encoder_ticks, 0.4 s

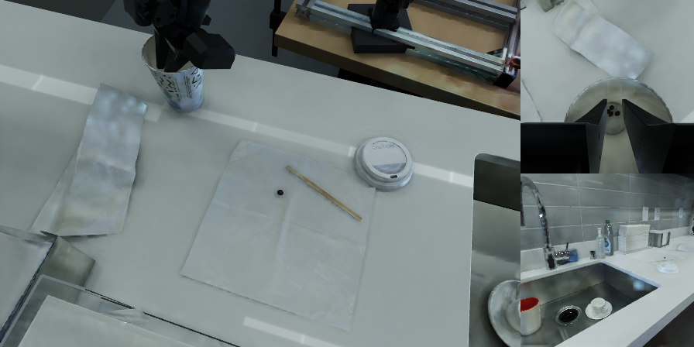R joints -54 127 131 -62 0 0, 318 -442 92, 32 -43 -85, -81 -59 -1, 17. Camera 720 -320 516, -46 3 -89, 3 100 2
1431,3490,3534,1344,2046,2047,17

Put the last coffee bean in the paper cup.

1438,3458,3527,1352,2049,2053,24
